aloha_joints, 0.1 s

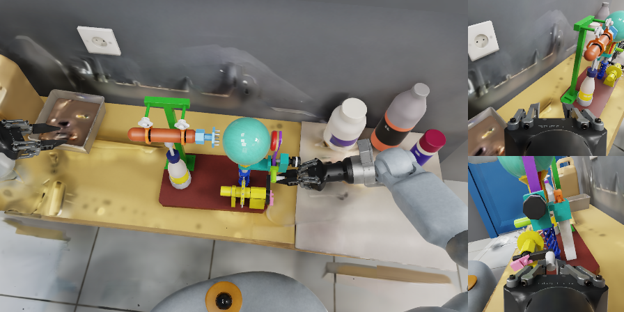R joints -47 36 -8 66 50 7 -71, 451 -215 75, 21 94 -28, 92 -28 -25, 16. L joints -8 -29 47 -61 -51 7 71, 602 295 255, 28 -77 -57, -94 -34 0, 40. Camera 84 -4 991, 45 -10 -89, -23 -97 0
[-0.148, -0.500, 0.812, -1.071, -0.889, 0.116, 1.243, 0.39, -0.812, 0.633, -0.145, 1.156, 0.871, 0.114, -1.238, 0.16]

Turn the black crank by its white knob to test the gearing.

[-0.148, -0.500, 0.812, -1.071, -0.889, 0.116, 1.243, 0.39, -0.817, 0.654, -0.160, 1.119, 0.854, 0.139, -1.241, 0.00]
